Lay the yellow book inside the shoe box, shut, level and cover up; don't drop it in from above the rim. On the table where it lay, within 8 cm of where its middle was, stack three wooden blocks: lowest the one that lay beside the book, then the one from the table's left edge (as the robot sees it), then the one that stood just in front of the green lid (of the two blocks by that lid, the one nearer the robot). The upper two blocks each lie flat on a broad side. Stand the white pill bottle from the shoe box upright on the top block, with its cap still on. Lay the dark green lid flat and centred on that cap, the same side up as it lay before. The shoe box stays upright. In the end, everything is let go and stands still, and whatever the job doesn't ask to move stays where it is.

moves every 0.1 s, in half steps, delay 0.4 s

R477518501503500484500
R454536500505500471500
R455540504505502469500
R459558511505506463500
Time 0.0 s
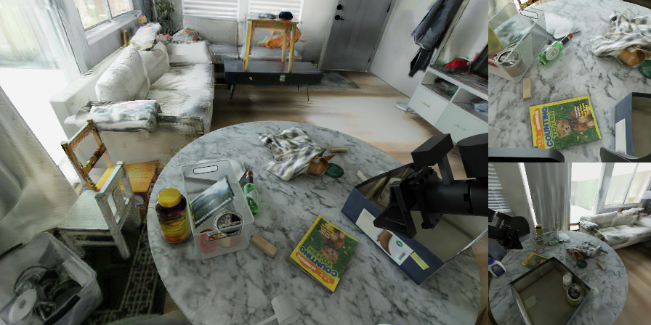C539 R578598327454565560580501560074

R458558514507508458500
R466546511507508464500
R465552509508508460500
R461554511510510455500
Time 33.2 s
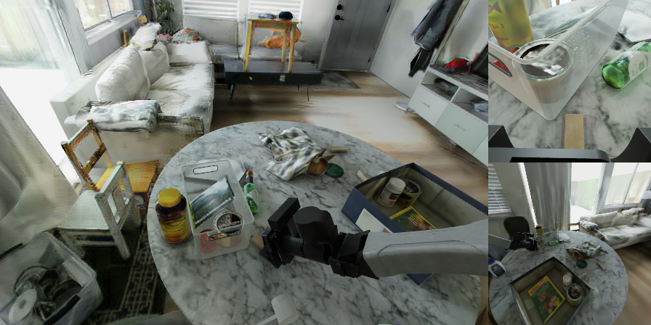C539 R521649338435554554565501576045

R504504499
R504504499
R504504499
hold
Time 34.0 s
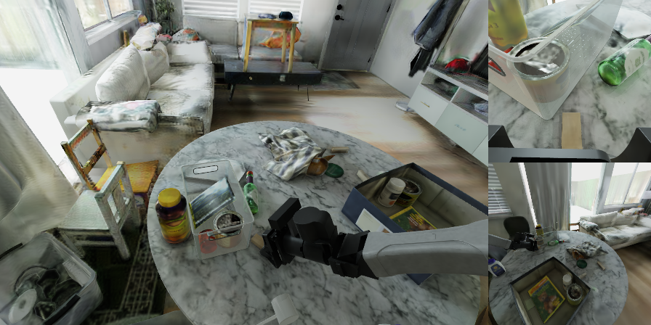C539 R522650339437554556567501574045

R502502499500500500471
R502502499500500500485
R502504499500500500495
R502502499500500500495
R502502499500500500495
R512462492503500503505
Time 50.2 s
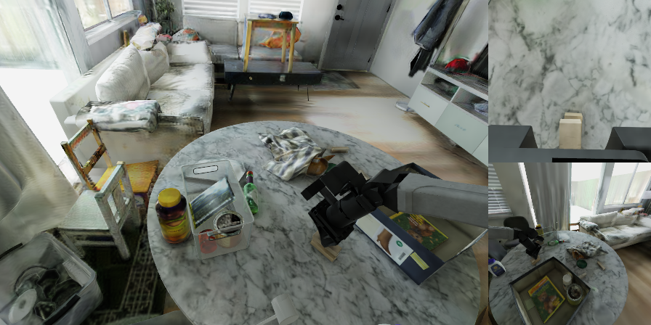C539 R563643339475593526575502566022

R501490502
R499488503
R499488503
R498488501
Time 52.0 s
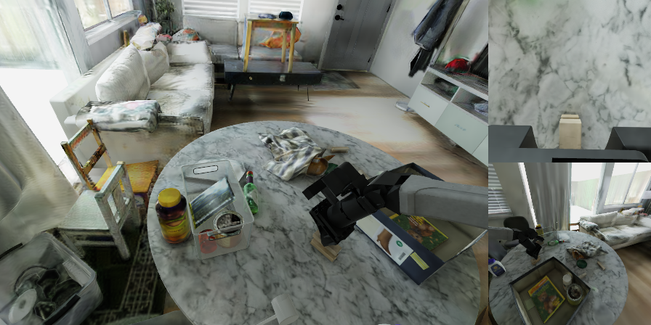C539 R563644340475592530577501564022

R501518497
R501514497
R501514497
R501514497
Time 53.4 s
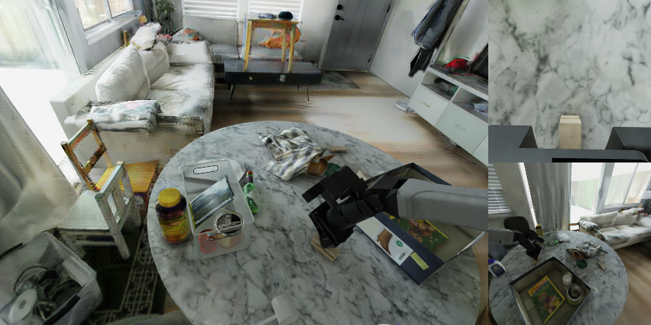C539 R563647340475592530577501564022

R498498501500500500525
R498498501500500500525
R498498501500500500516
hold
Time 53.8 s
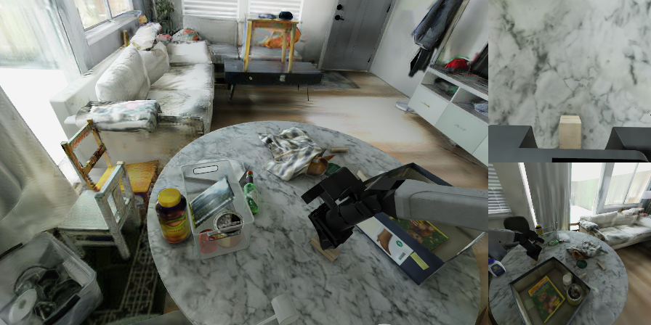C539 R563647339475592529577501564022

hold
hold
hold
R500454500503500503500
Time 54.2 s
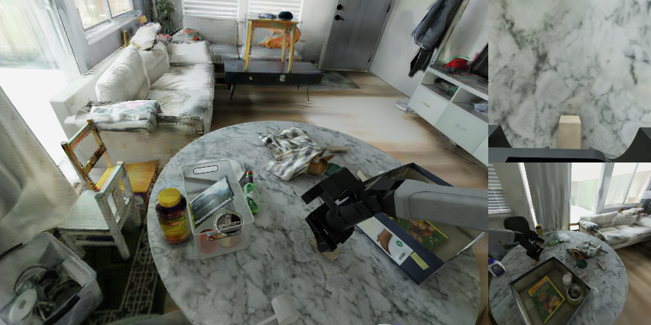C539 R563648339475593529577501564047

R503412497506500504500
R505384503509500508500
R506364511514500512500
R514358525516502511495
R526366534513504508495
R538378544513504508500
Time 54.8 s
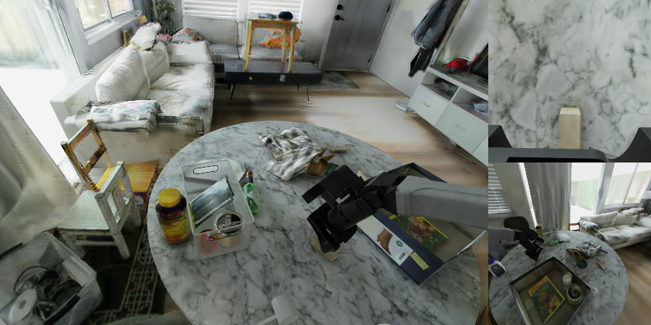C539 R565644338478594525577501564047

R544386551515504508500
R550410555515504508495
R552432557515504506495
R547456546512502504500
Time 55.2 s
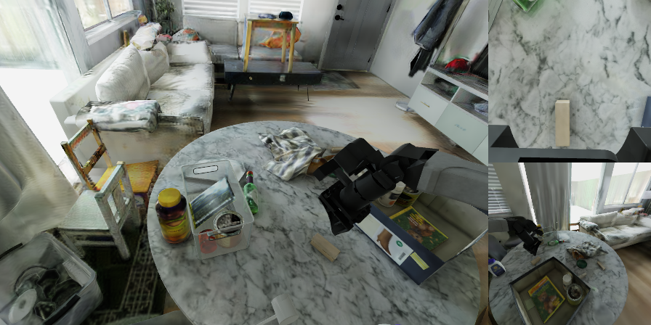C539 R568626341478593528579500561041

R548476545509502503500
R552488548509502503500
R554490556510502505500
R556492562513504506500
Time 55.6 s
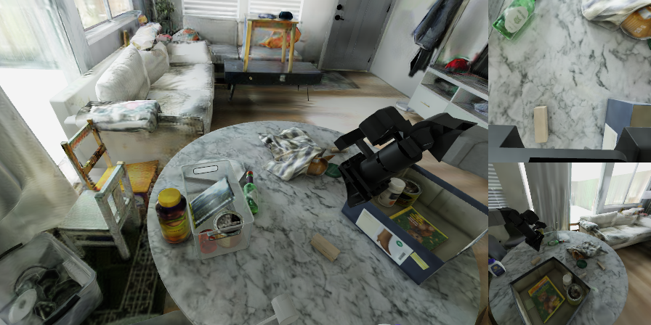C539 R577612350477590537583498556035

R556494562513502506500
R555496560510502505500
R555498560510502505500
R554496562512502504500
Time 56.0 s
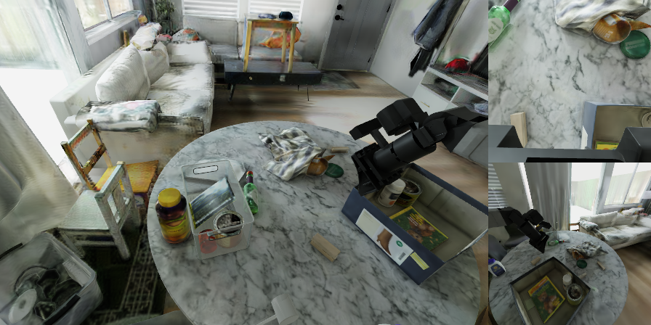C539 R587610359479588542586496552036

R554494562512502504500
R554492562512502504500
R555492564513502506500
R554492562513502506500
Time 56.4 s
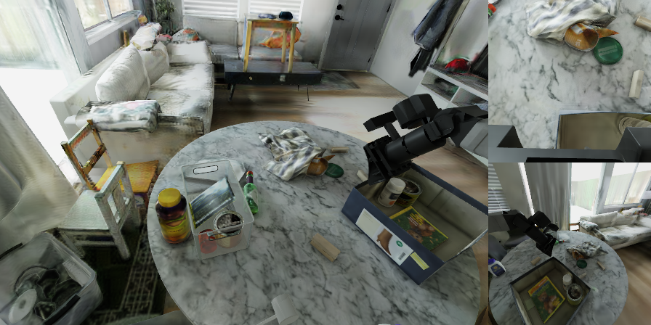C539 R598611369480585549589495546036

R554492562513502506500
R554492562512502504500
R554492562512502504500
R554494562512502504500
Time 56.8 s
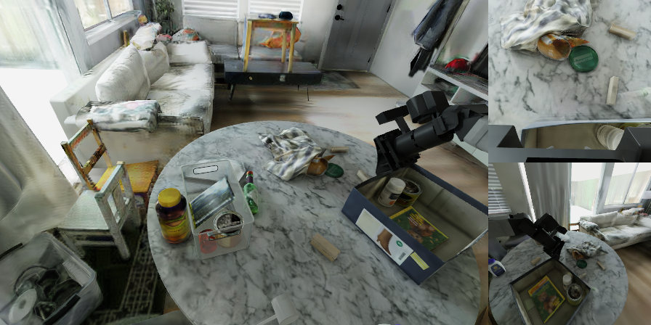C539 R608611380481582554591494541036

R553496560513502506500
R547496554512502504500
R533496542510500505500
R521504531511498503500
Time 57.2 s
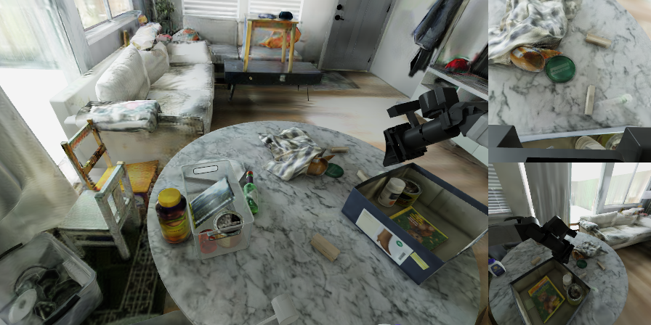C539 R619610390483578560593493535036

R512512523513496502500
R510524511509496503500
R508520491
R503496489503496501500
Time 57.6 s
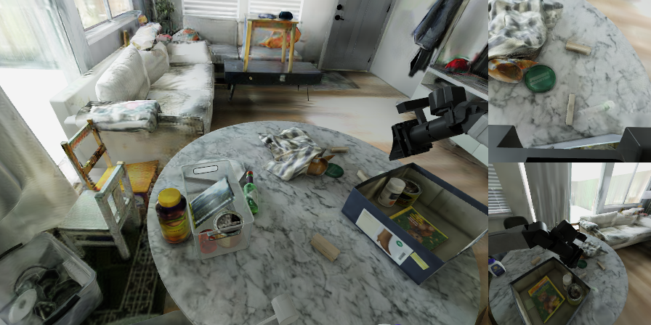C539 R628610398485575565595493531036

R498480494504496501500
R496484493
R496488493503496501500
R496496493
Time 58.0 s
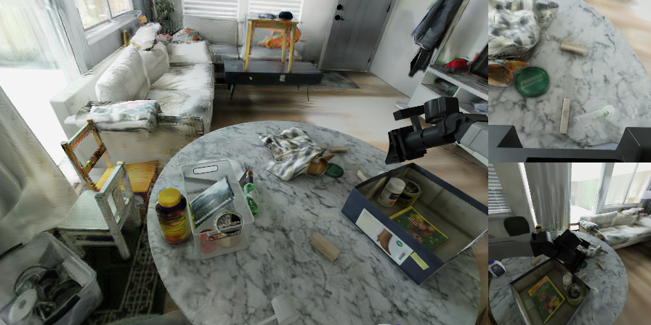C539 R630618402484573566595493530036

R496500495501496502500
R496500493
R496496493
R496496493
R496496493
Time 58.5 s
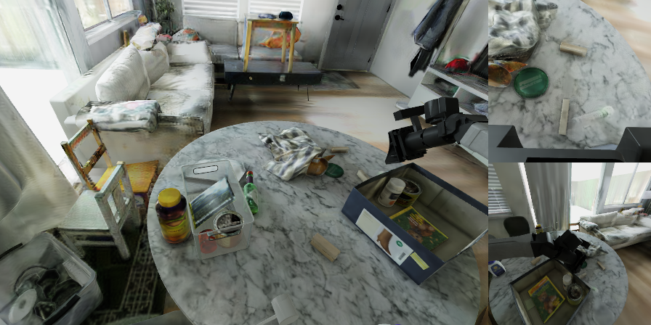C539 R630618402484573567595493530036

R496496493
R496496493
R498494492
R499490496
R501484497
R502482499
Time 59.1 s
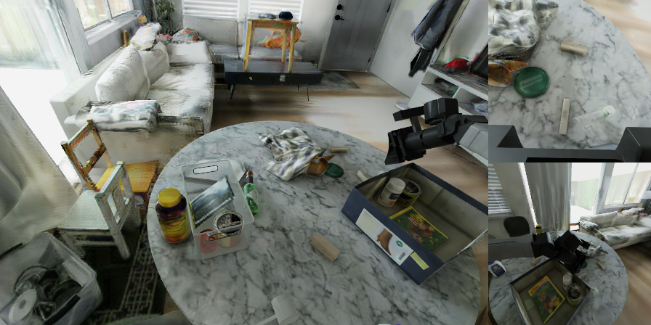C539 R630619402484573566595493531036

R502482499
R502484499
R502488499
R500494500
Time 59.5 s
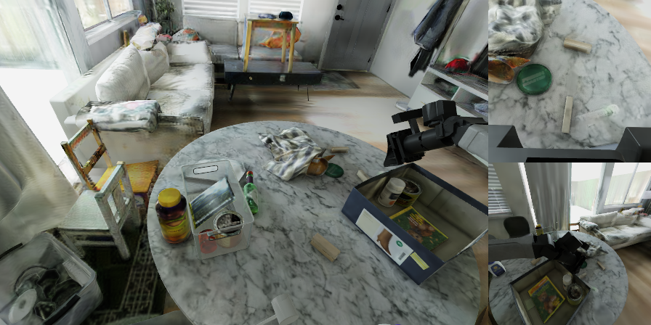C539 R629621401482574565595494532036

hold
hold
hold
R495514518501504502500
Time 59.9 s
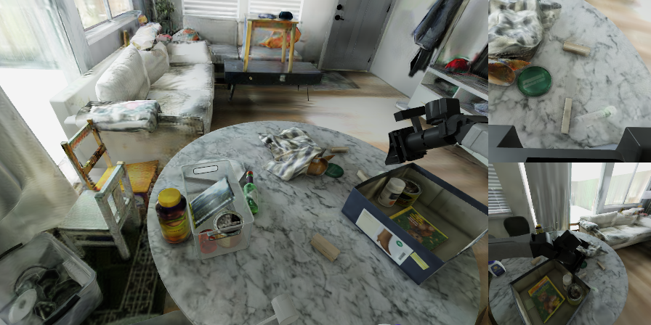C539 R629618401482573566595494532036

R490526539504506505500
R486538555506510506500
R481558565504512507500
R483580563499514509500
R478590562495514510500
R474586561497514509500
R474576563501514508500
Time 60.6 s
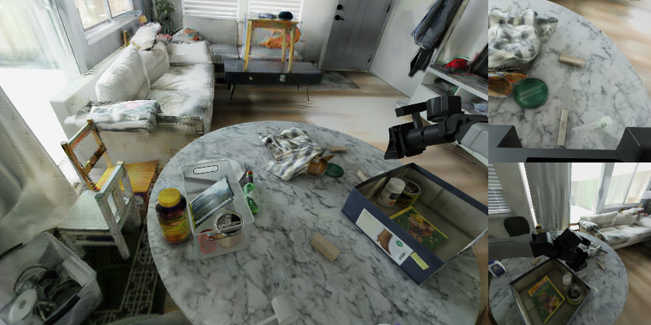C539 R629616406483567572595493530036

R476578554498514507500
R479584545494512506500
R484596528489510506500
R488602514484508503500
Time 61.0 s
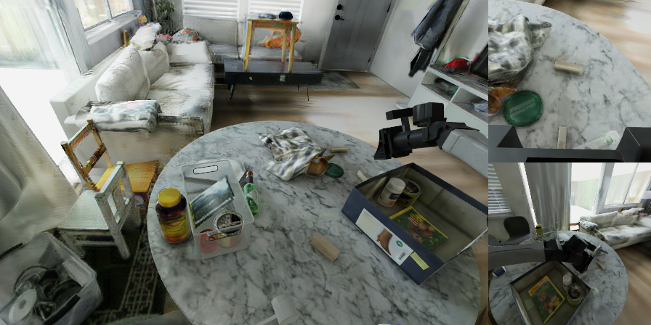C539 R628624416483565574597496525036

R490588508486506502500
R491580505487506500500
R490574503487504500500
R490568503489504499500
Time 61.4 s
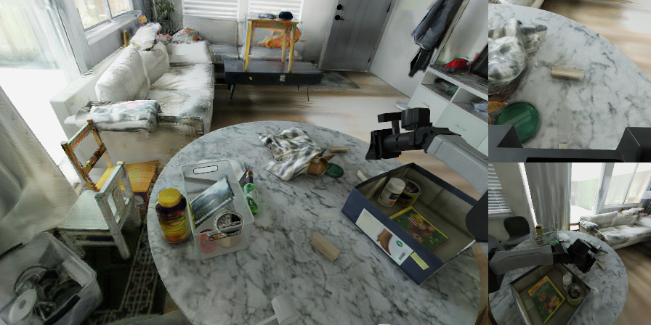C539 R626631422484564575598499522036

R489574504489504499500
R490574501489504499500
R490576501487504500500
R489582499487504500500
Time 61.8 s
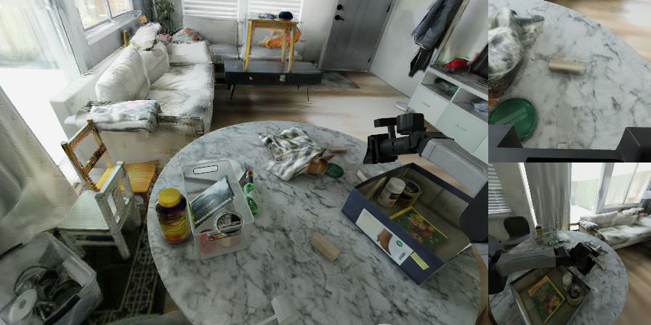C539 R626636422485566574598500521036

R489586499485504501500
R489582497487504500500
R489580497487504500500
R489572497487504500500
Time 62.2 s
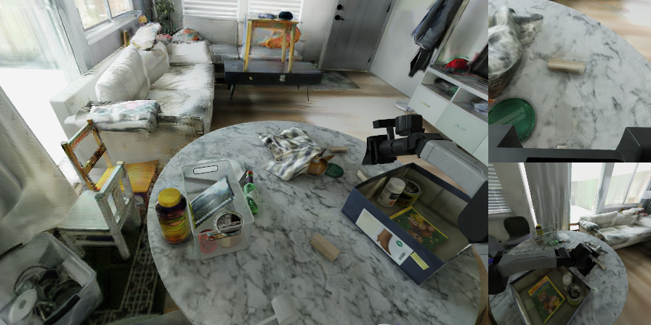C539 R626638423485566574598499521036

R487572494487504500500
R488570496487504500500
R488566496487504500500
R487564494487504500500
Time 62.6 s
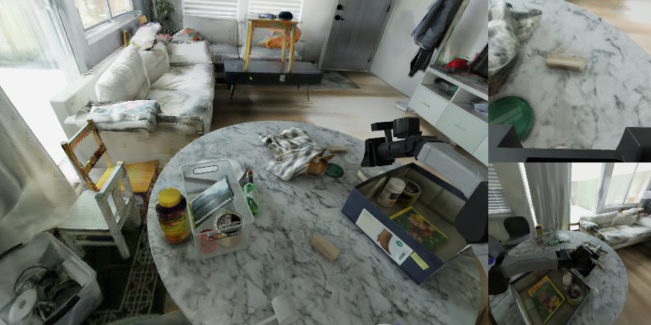C539 R626640423485566573598500521036

R488562496487504500500
R490552495490502501500
R495530497
R501504502
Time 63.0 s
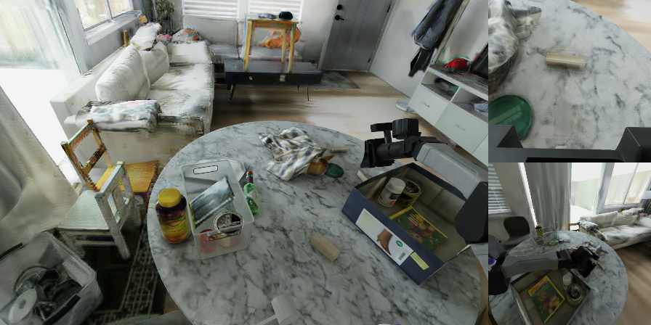C539 R626642423485567573598500520036

R503494503
R503494503
R503496501
R503496501
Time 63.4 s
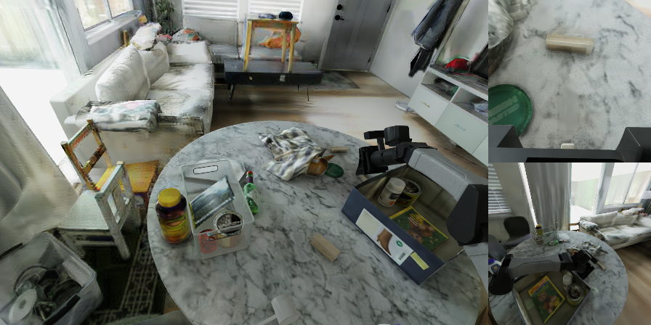C539 R624650422486571569598501519036

R503496501
R503496501
R501496502
hold
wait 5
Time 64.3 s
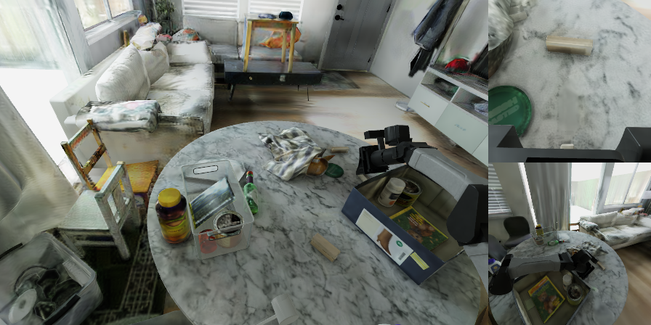C539 R624649422486571569598501519036

hold
hold
R500502500500500500472
R500502500500500500472
R502502499500500500487
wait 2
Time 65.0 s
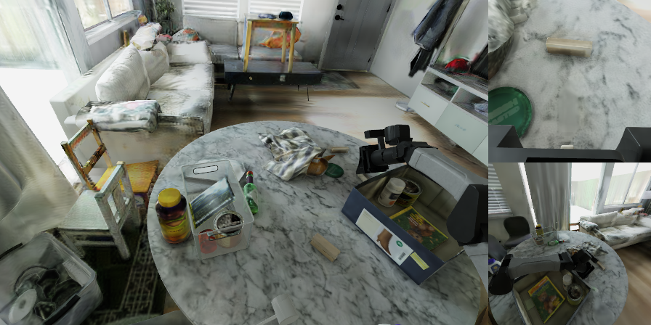C539 R624649422486571569598501519029

hold
R499460498506500500504
R500416500513500500500
R501390496515500499500
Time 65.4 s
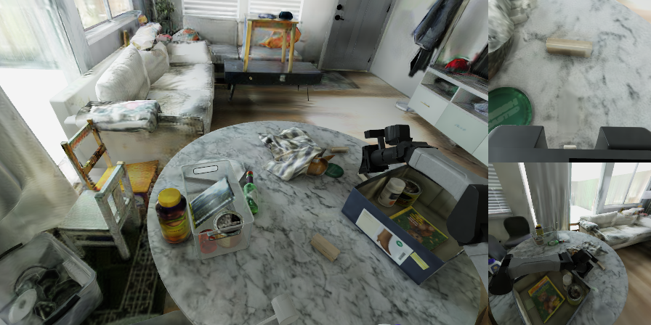C539 R624649423486570570598501519012

R501364496519500500500
R501332496528500501500
R501358496525500500500
R500354494525500500500
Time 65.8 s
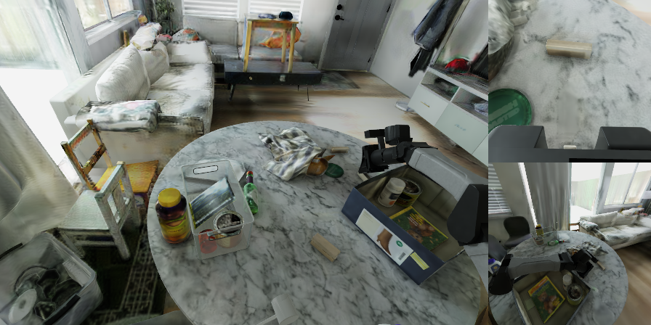C539 R624648423486570570598501519012

R498356488525500500500
R497348484527500500500
R487346473526500496500
R476346464527502491500
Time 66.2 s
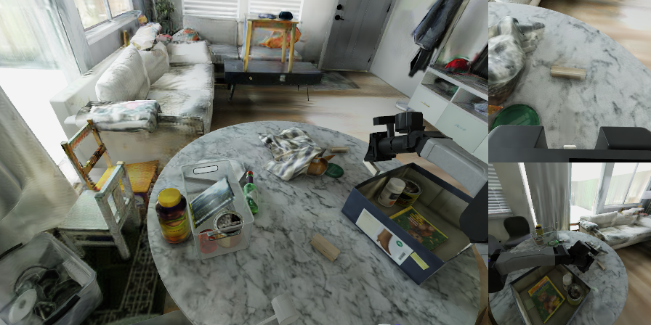C539 R624631423486562577598499519012

R456372449520502485500
R440402440512504479500
R452434449506504479500
R457456447503506476500
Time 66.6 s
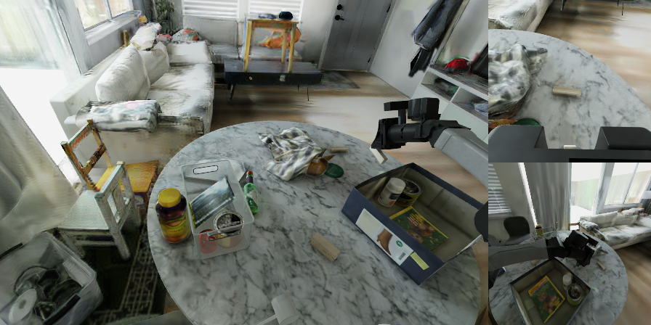C539 R624615422486554583598497519012

R463470438498508473500
R463472432497510472500
R454464429499510471500
R449458426499510471500
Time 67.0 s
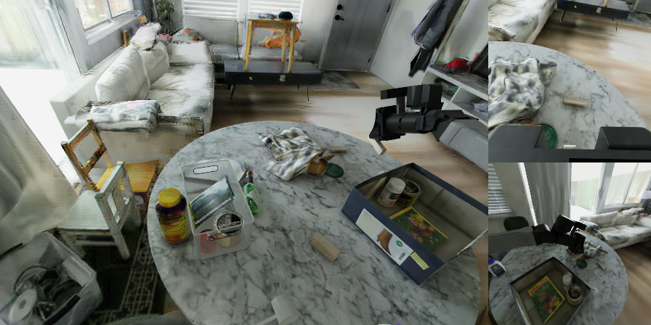C539 R613603416489550586597488519012

R450458426498510469500
R479458448503510478500
R484474457503510478500
R481490454498510475500
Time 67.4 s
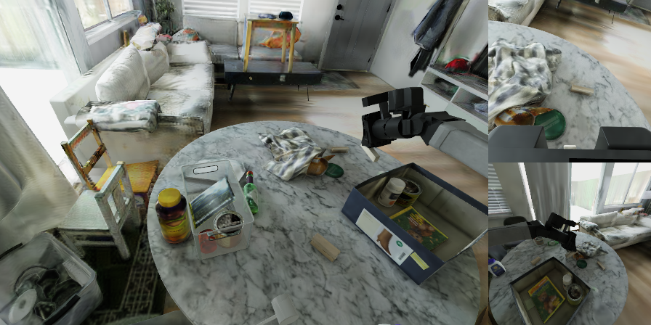C539 R603605407498556583595477518012

R474504445495510472500
R472502454497506478500
R465510452497506478500
R466520448496508476500
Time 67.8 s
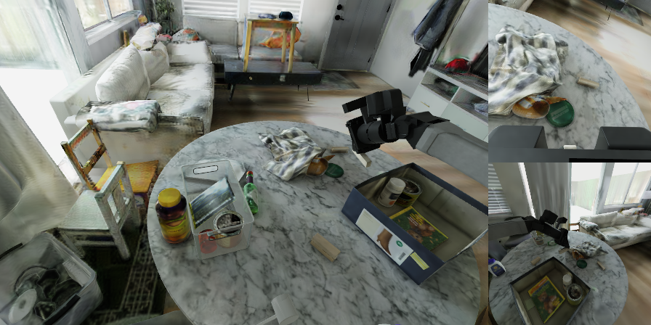C539 R594606400506558581592466518012

R471526451496510476500
R464540449496510476500
R465554450498510475500
R471564455496510476500
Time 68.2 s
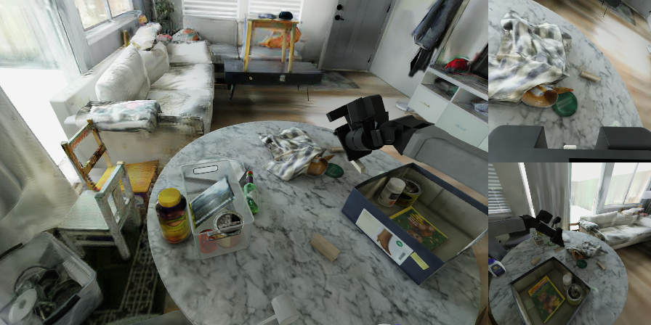C539 R587607393513559580588456518012

R472576461497508478500
R474578464500508481500
R476580464500508481500
R475584462500508481500
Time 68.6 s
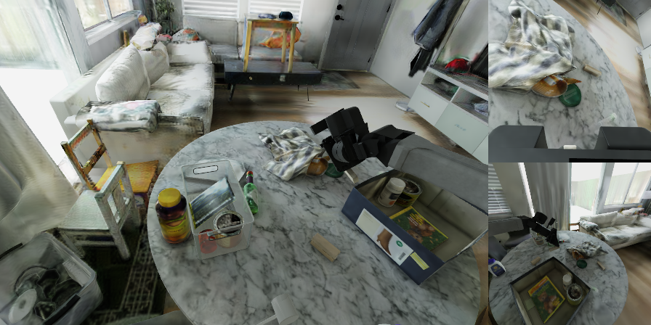C539 R579612385521557579583446517012

R476586464500506481500
R476588464500506481500
R489562474499506485500
R490558476500506487500
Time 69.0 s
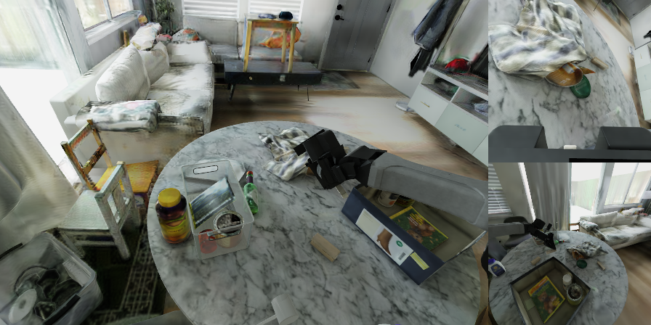C539 R573623380527555579578439516012

R491552480503506489500
R491554480503504489500
R493550477501504489500
R498546480499502490500
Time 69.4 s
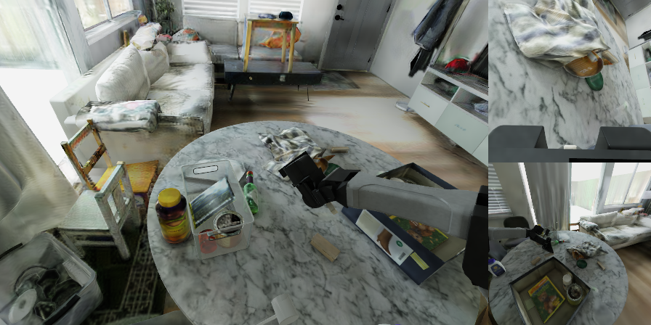C539 R568634375531553579573434516012

R499540485500504494500
R503536489500502494500
R503536489500502494500
R504528488498502494500
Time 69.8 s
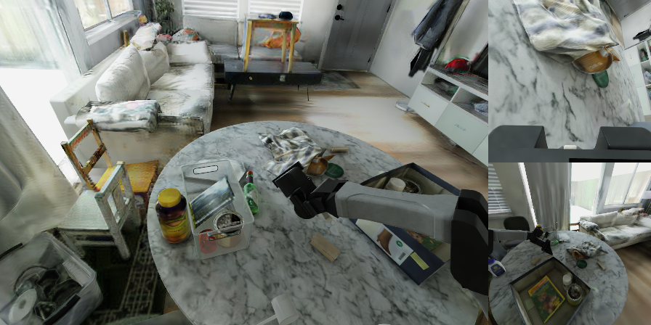C539 R565641373534551579571431514012

R504528488498502494500
R503528491
R503532491
R505534490
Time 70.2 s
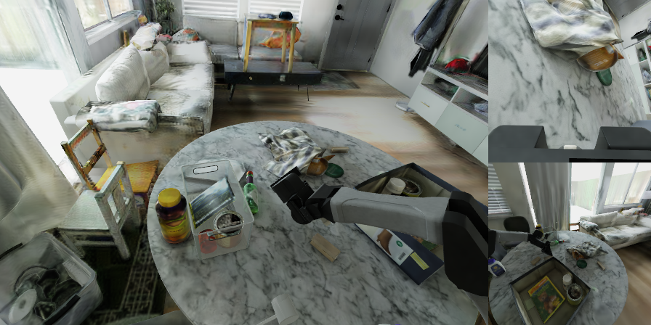C539 R565644373535550579570430513012

R504530488496500495500
R504522488496500495500
R503518491
R503516491
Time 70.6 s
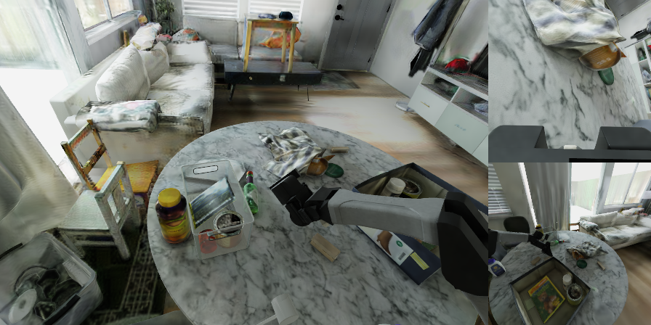C539 R565646373535550579570430513012

R503516491
R503516491
R503516491
R502512493
R503504497
hold
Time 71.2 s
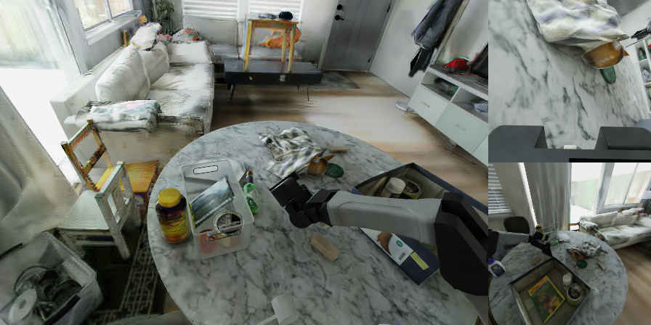C539 R565648373535550579570430513012

hold
hold
hold
R500500500500500500516
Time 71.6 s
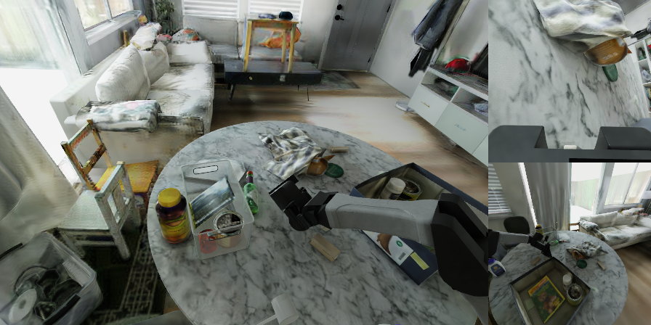C539 R565649372536550579569429514012

R500502500500500500516
R498502501500500500511
R496504499
R496504499
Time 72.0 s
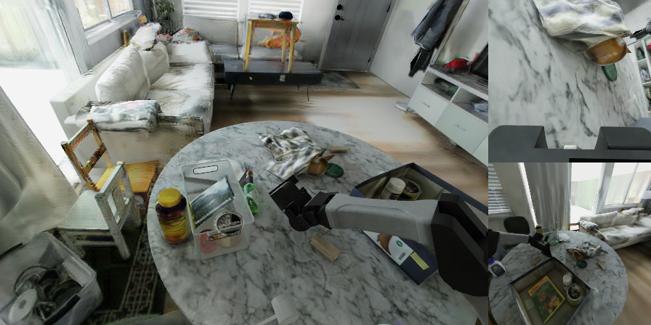C539 R565649372537550579569428513015

R496504501
R496504501
R496504501
R484494497
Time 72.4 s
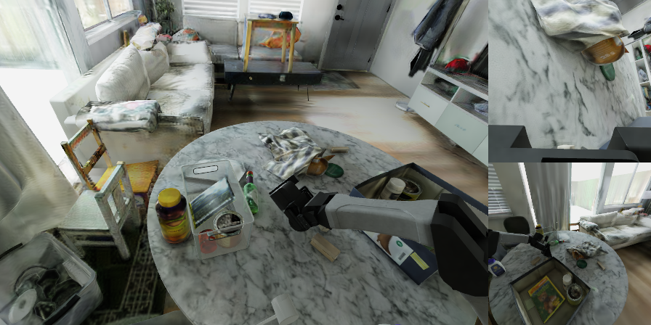C539 R566649372538549579568428512028

R471484495
R460474494
R450464495504498505500
R459450497503502516500
R473438496502504525500
R491438497497508535505
R501438491491510543505
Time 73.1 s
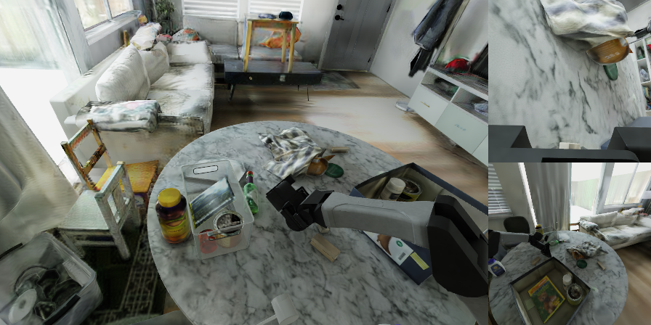C539 R563649370538551577567427516028

R504428492489510550506
R507422496487512557500
R512428492484512554505
R516442484481510550500
